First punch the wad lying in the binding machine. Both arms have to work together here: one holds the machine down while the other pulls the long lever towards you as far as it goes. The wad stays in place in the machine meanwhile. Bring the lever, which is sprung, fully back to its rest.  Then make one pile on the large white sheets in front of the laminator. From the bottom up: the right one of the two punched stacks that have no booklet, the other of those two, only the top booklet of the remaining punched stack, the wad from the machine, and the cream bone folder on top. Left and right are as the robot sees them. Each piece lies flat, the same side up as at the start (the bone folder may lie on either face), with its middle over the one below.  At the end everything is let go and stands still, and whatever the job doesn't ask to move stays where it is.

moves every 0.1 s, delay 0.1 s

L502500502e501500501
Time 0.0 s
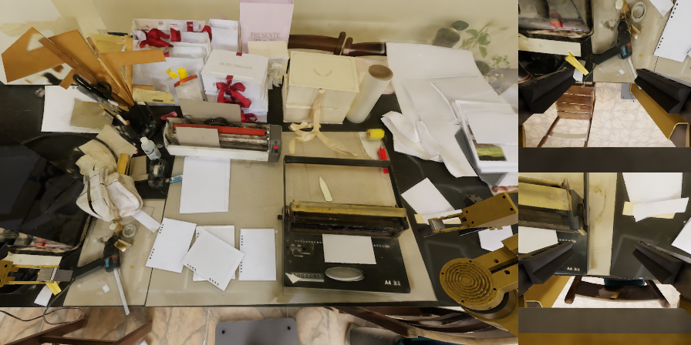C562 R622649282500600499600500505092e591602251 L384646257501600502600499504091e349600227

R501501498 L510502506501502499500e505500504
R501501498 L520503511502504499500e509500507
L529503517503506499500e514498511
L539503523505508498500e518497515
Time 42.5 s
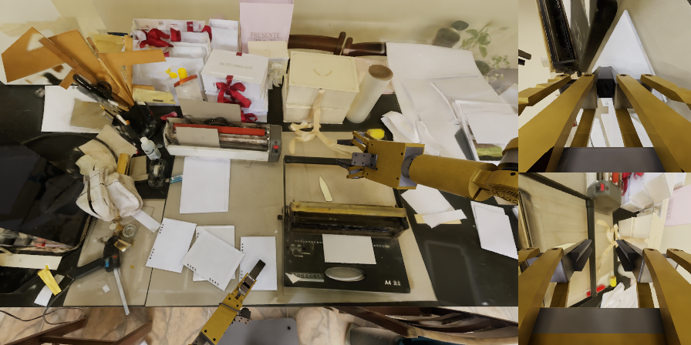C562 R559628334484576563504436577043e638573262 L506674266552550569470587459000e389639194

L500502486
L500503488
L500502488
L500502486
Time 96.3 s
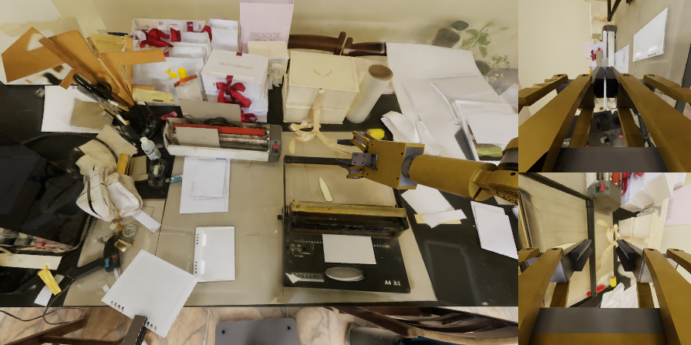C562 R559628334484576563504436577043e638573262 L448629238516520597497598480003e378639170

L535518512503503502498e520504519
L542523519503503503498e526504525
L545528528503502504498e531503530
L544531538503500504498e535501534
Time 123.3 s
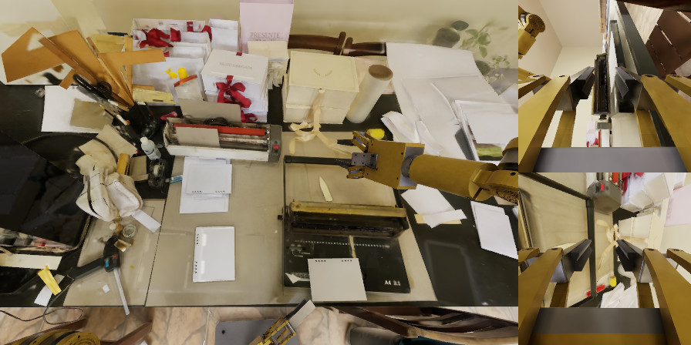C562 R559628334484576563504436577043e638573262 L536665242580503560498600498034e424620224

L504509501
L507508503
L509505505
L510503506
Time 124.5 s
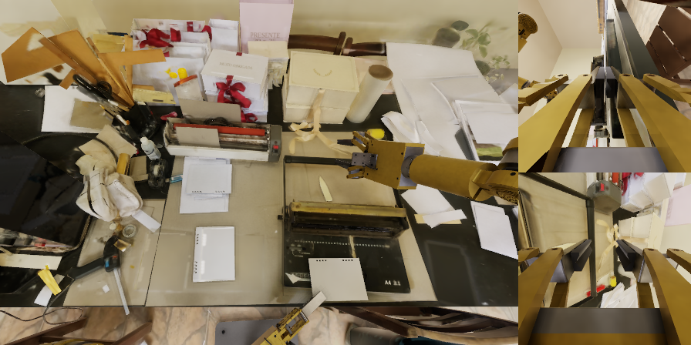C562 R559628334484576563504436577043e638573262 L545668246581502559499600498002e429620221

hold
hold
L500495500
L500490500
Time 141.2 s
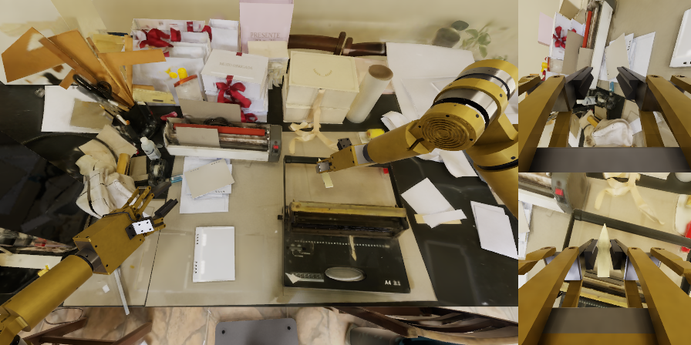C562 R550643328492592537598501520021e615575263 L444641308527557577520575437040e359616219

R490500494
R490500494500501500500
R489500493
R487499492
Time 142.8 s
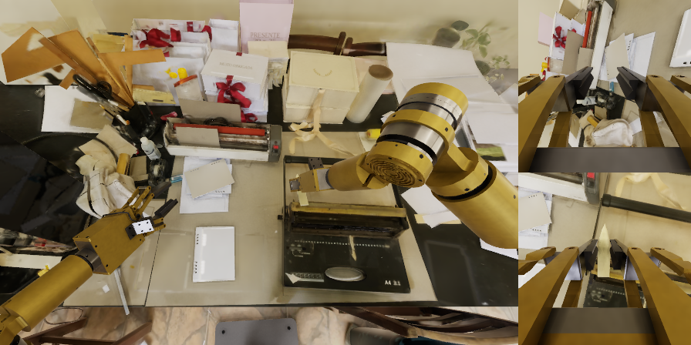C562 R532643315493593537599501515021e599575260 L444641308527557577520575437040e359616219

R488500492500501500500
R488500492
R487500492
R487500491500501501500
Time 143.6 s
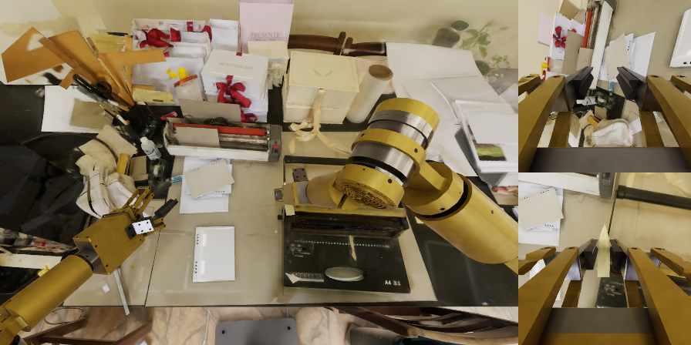C562 R522643308494593537599502512021e590575258 L444641308527557577520575437040e359616219

R488500491
R489502492
R489504491500501500500
R488504491
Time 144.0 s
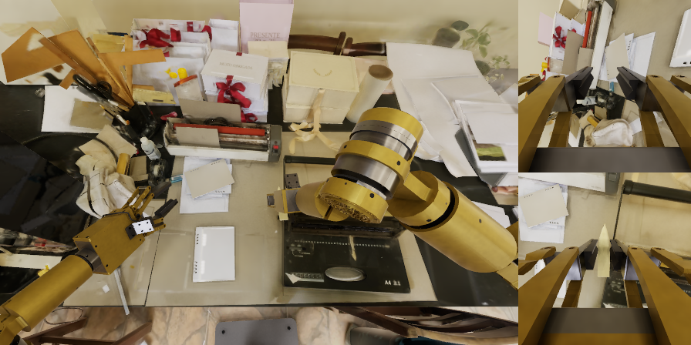C562 R518643304494592538599502511021e586575256 L444641308527557577520575437040e359616219

R488504490
R489504490500501500500
R489505491
R488504490
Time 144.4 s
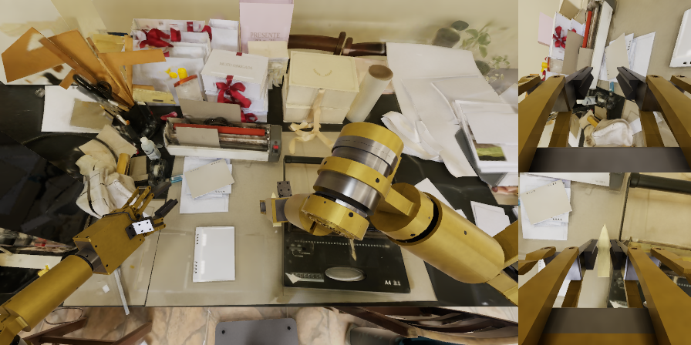C562 R514645301495592538600502510021e582575254 L444641308527557577520575437040e359616219

R490503492
R492506492
R493509492500501500500
R493510491
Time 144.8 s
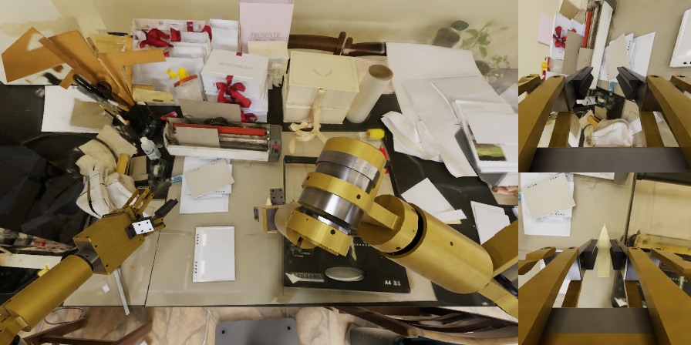C562 R510647297495593538600501509021e579576252 L444641308527557577520575437040e359616219

R493510490
R493510491
R493511491
R494508493
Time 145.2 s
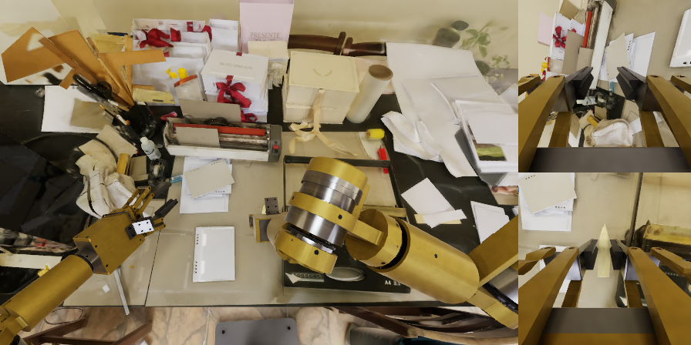C562 R508651294495593538600501508021e577578250 L444641308527557577520575437040e359616219

R496509493
R497511493
R497513492
R497513492
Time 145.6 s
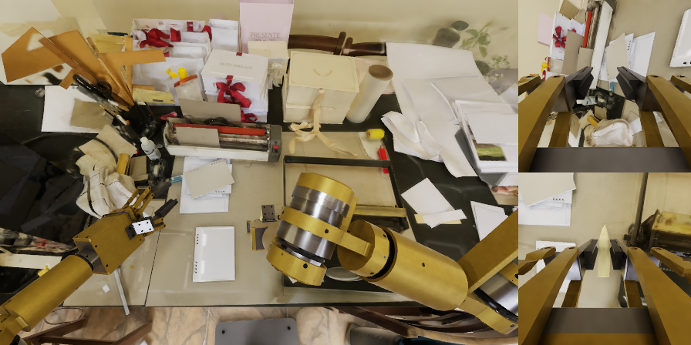C562 R507655291496593537600501508021e576581248 L444641308527557577520575437040e359616219

R497513492
R497513492
R497510493e497501498
R497510493e497501498
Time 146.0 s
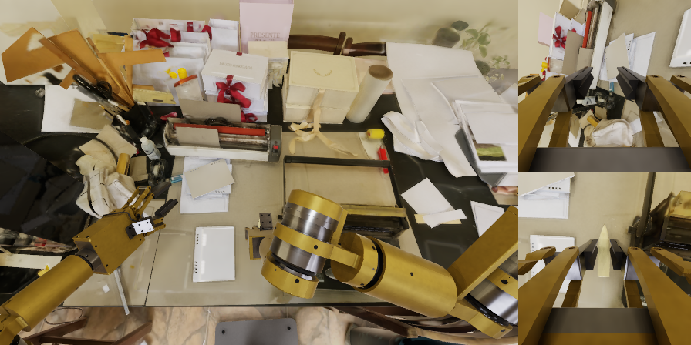C562 R505660288496593537600501508021e575584247 L444641308527557577520575437040e359616219

R498512494
R497513493
R497513492
R497513492
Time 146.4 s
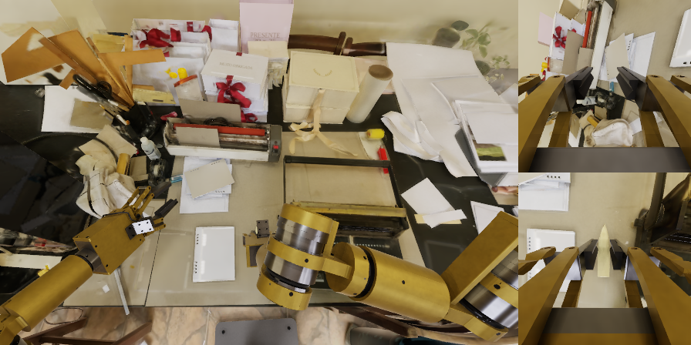C562 R504664285495593538600501508021e575585246 L444641308527557577520575437040e359616219

R498511493
R499512496
R500514499
R501512499
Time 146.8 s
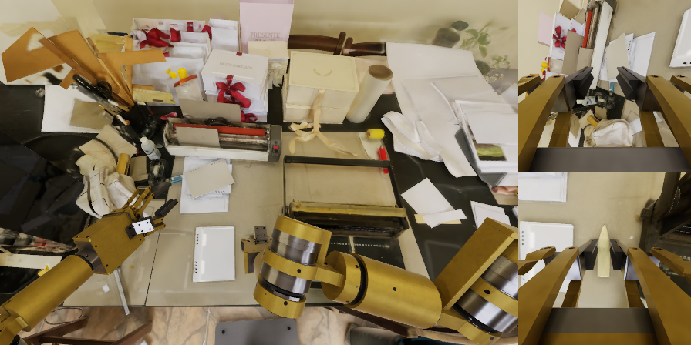C562 R503669284495593538600502509021e574588244 L444641308527557577520575437040e359616219

R500510499
R500511500
R500509499
R501507499
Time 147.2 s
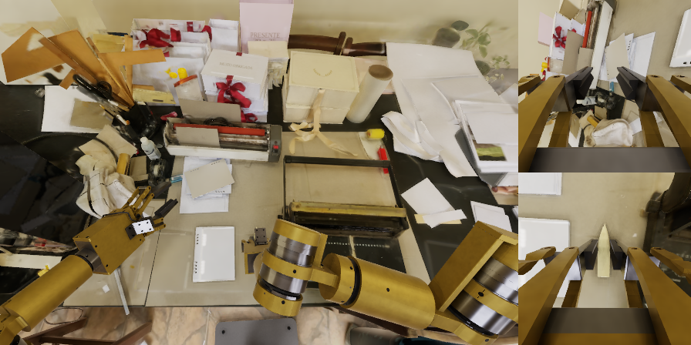C562 R503674284495593538600501509021e574590244 L444641308527557577520575437040e359616219

R500504500
R500503500
R501502500500501500516
R500501500500501500516
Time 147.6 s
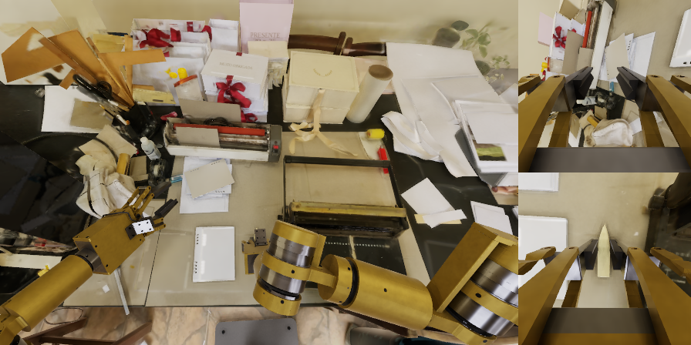C562 R503675284496593538600501508022e574591243 L444641308527557577520575437040e359616219

R500500500500500500512
hold
hold
hold
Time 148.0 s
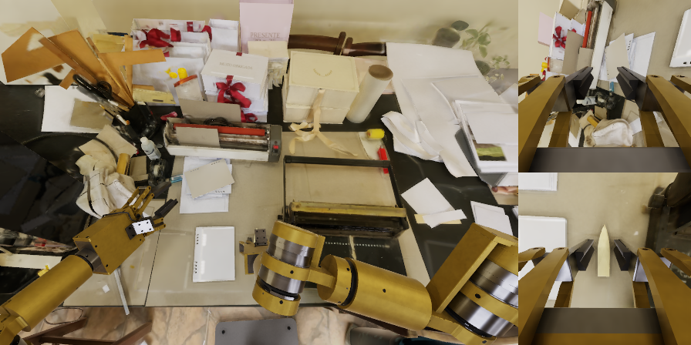C562 R503676283496593538600501508035e574590243 L444641308527557577520575437040e359616219

hold
R500494500
R500488500
R499475500
R499464501
R504453503
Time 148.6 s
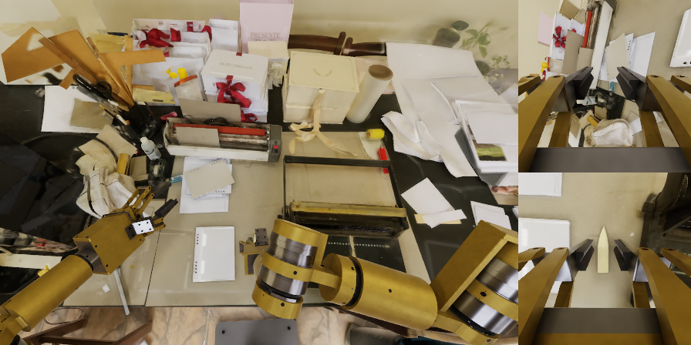C562 R504669283496593537600501508035e574588244 L444641308527557577520575437040e359616219

R509446504
R522449507
R533455507
R529473508
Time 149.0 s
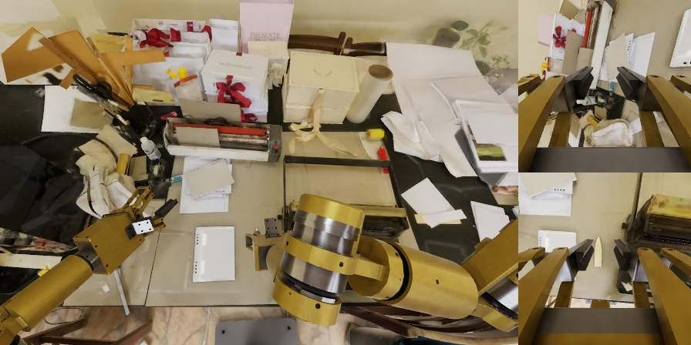C562 R510649283496593537600501508035e577580250 L444641308527557577520575437040e359616219

R518488507
R514494503
R514495502
R515495503
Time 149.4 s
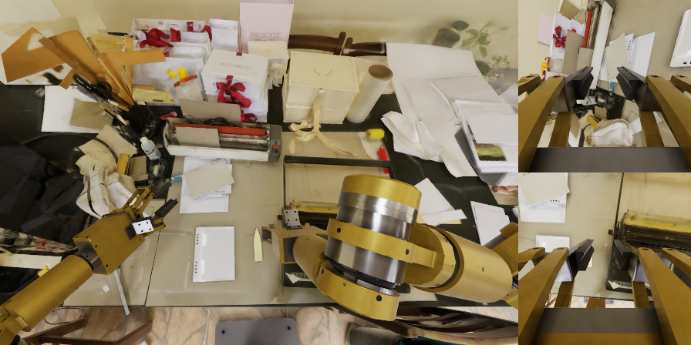C562 R518644285496593538600501508035e584578254 L444641308527557577520575437040e359616219

R515495503
R514495503
R514495503
R509497502
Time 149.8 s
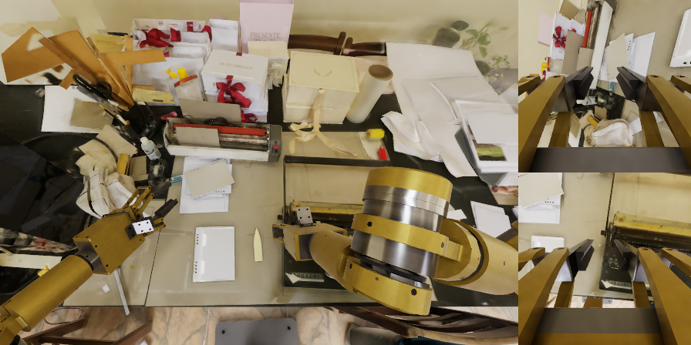C562 R523642286496593537600501508035e589578256 L444641308527557577520575437040e359616219

R509498502
R512498501
R515497502
R515497502
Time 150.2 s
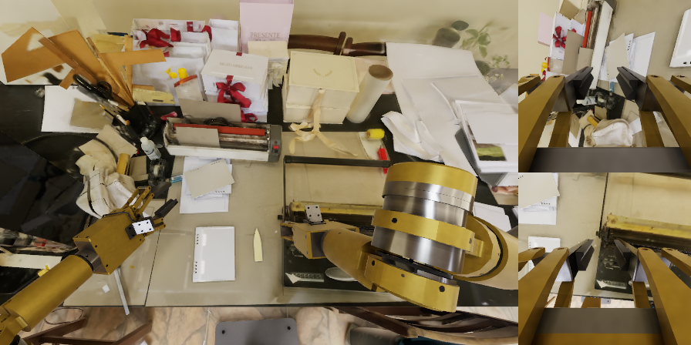C562 R528641287496593538600501508035e593578258 L444641308527557577520575437040e359616219

R515497503
R514497503
R513497502
R512497502
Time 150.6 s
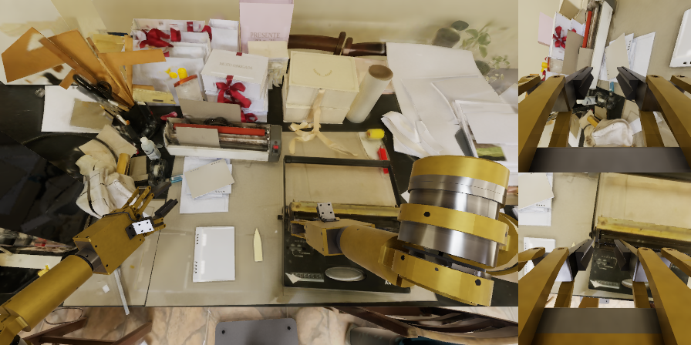C562 R533639288496593538600501508035e598578260 L444641308527557577520575437040e359616219

R510498502
R509498502
R509498501
R508498501
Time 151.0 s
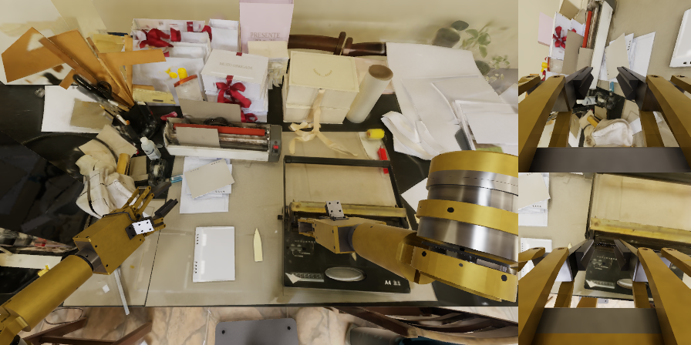C562 R537639288496593538600501508035e601578260 L444641308527557577520575437040e359616219

R507499501
R507499501
R507499501
R506499501
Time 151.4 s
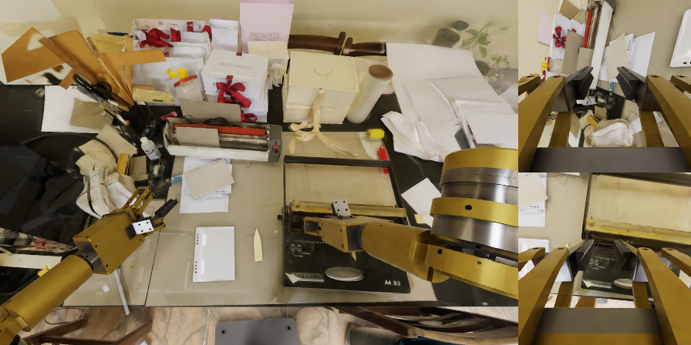C562 R540638289496593538600501508035e604578261 L444641308527557577520575437040e359616219

R505499501
R504499501
R504499501
R504499501
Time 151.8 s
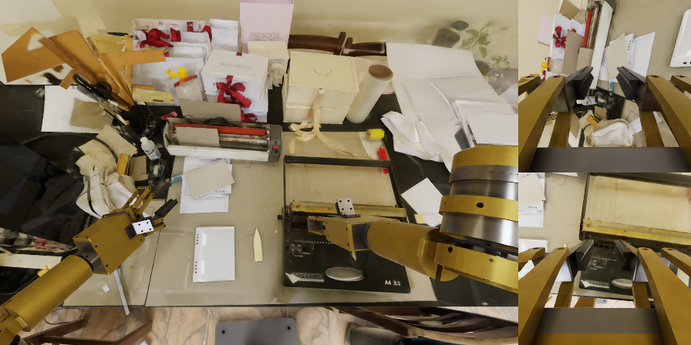C562 R542638289496593538600501508035e605578261 L444641308527557577520575437040e359616219

R504499501
R503499500
R503499500
R502499500
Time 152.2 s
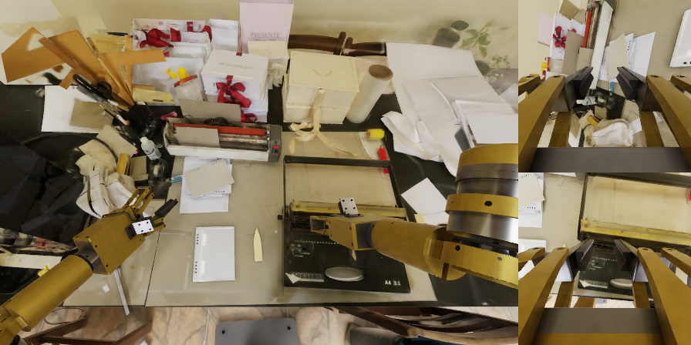C562 R543637289496593538600501508035e607578262 L444641308527557577520575437040e359616219

R502500501
R503500501
R503499500
R503499500
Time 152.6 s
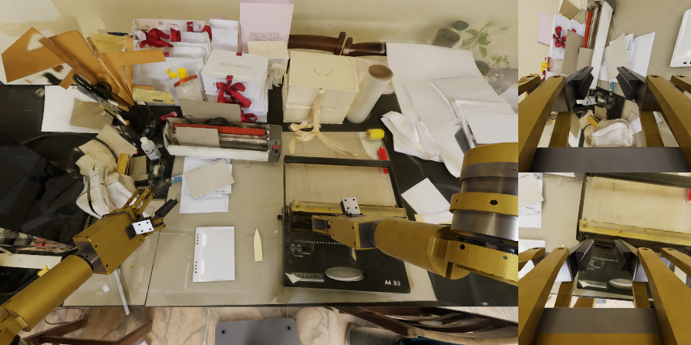C562 R544637289496593538600501508035e607578262 L444641308527557577520575437040e359616219

R503499501
R502499501
R502500500
R502500500
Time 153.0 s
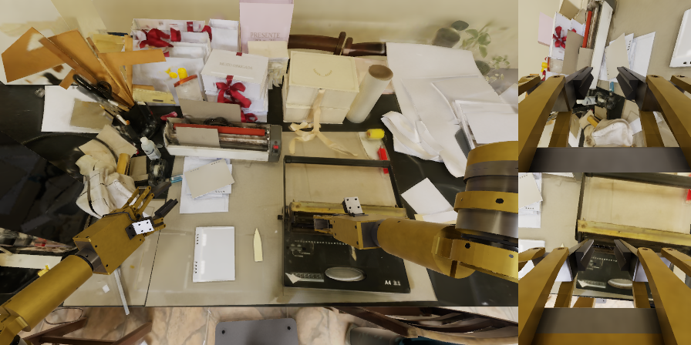C562 R545637289496593537600501508035e608578262 L444641308527557577520575437040e359616219

hold
hold
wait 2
L501501500499499499500e501500501
L505505501497497497500e507502502
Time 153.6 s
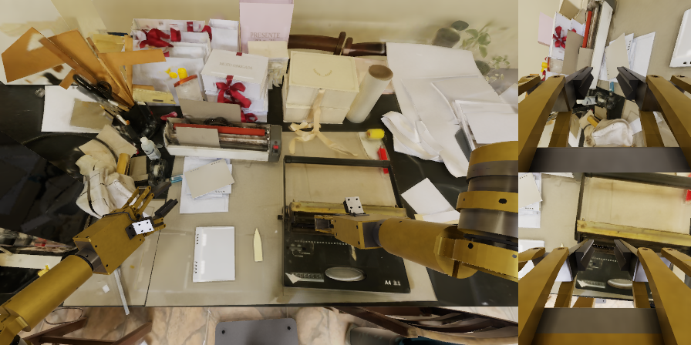C562 R546637289496593538600501508035e609578262 L444641308527557577521575437040e359616219

L511511502495495494500e515506504
L518517501493492491500e523508505
L523522500491489490500e531510508
L530524498489487489500e539510509
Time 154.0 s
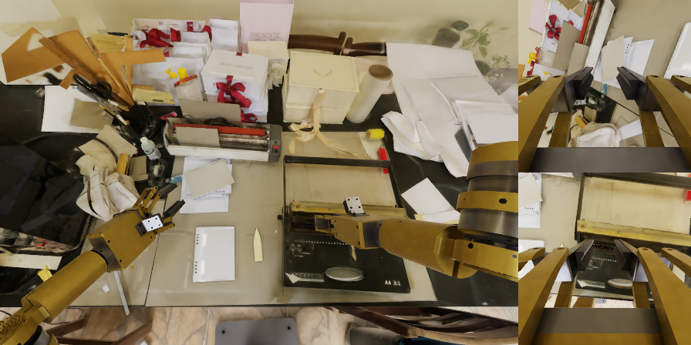C562 R546637289496593538600501508035e609578262 L448647309525561575535567434040e365618221

L537524496488486487500e545509509
L542524493487485486500e548508507
L544524489487483486500e552506506
L548522484487482487500e556504504
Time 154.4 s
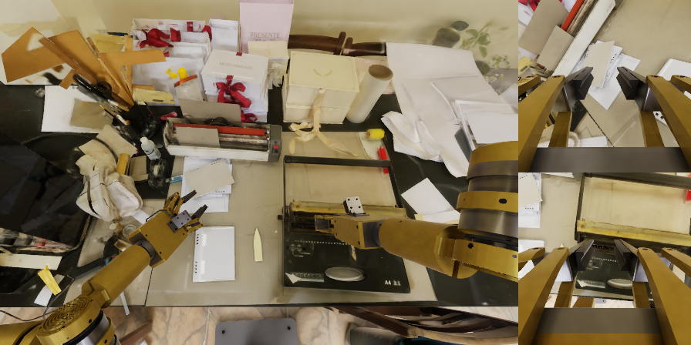C562 R546637289496593538600501508035e609578262 L461658308521569569562545436040e383622225

L550520480487483488500e557501502
L551515477488483488500e557498499
L549511474489482489500e556495496
L547508472490483490500e554492494
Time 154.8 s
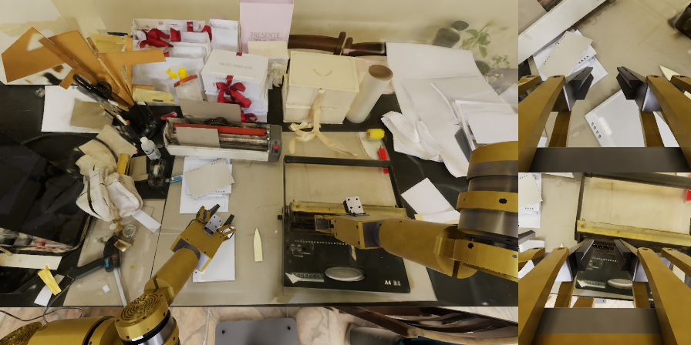C562 R546637289496593538600501508035e609578262 L480667301516577561585521451040e405622226

L544504471491484492500e551490493
L539501471493485493500e547488491
L535497472494487494500e541488490
L528497475495489496500e535489490
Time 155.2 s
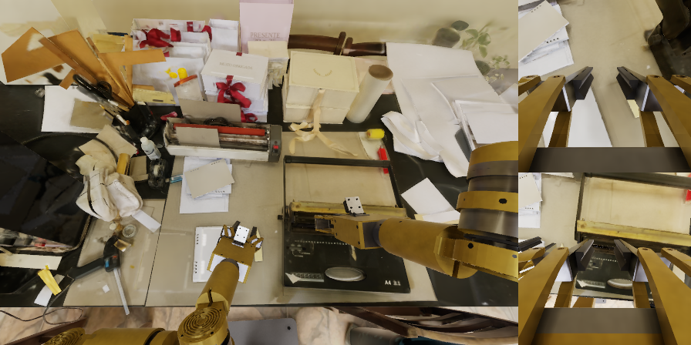C562 R546637289496593538600501508035e609578262 L496669291512583555596505472040e424619224

L523496479496491496500e528490492
L517497484498493497500e520492494
L510498491499496499500e512495496
L505499496e506498498
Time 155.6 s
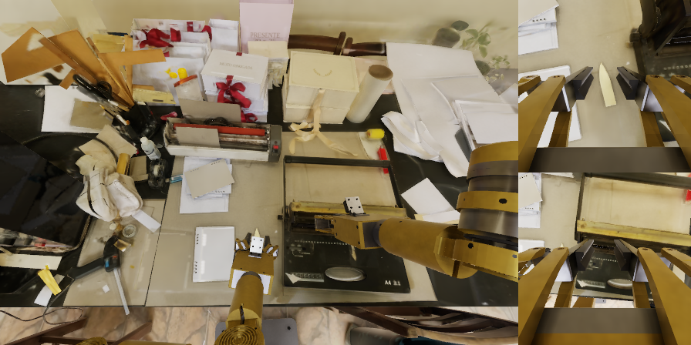C562 R546637289496593538600501508035e609578262 L504668284509585553599499485040e435615221

L501499499
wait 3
L500501499
L500501499
L499502499
L499502499e493494513
L499503499e492492515
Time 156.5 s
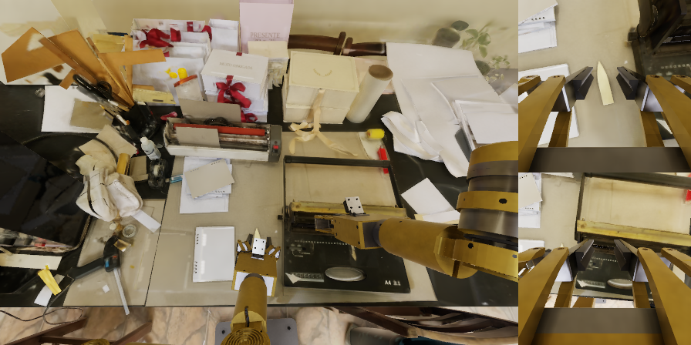C562 R546637289496593538600501508035e609578262 L505669282509585552599499485040e436614221

L497500504
L500500500
L500500500
hold
